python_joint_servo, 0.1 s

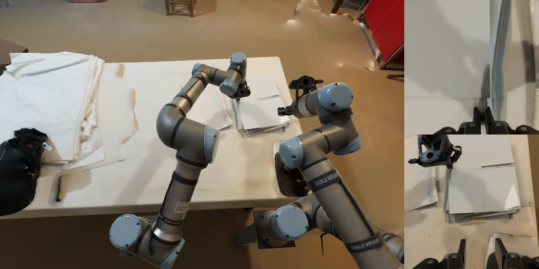R joints -70 -56 -120 -68 83 15, 395 -333 353, 43 3 -90, 6 -100 0, 37. L joints -116 -145 -50 -71 83 147, 688 -217 62, 2 -14 -99, -12 98 -14, 9. Camera -87 34 1096, 47 -3 -88, -5 -100 1
right.servo_j([-1.226, -0.984, -2.101, -1.195, 1.450, 0.254])
right.gripper.move(0.037)
left.servo_j([-2.025, -2.526, -0.875, -1.232, 1.454, 2.561])
left.gripper.move(0.009)

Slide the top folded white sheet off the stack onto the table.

right.gripper.move(0.036)
left.servo_j([-2.025, -2.526, -0.880, -1.230, 1.454, 2.562])
left.gripper.move(0.000)
